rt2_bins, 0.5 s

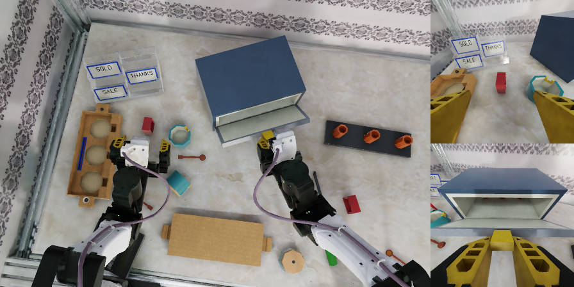R 425 -27 102, 83 37 -42, 40 -92 -1, 26. L 384 298 78, 93 7 -37, 5 -100 -7, 93. Camera 188 83 946, 24 3 -97, 13 -99 0

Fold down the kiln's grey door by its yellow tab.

0 129 128 126 129 126 128 191 128 128 128 128 128 128 0
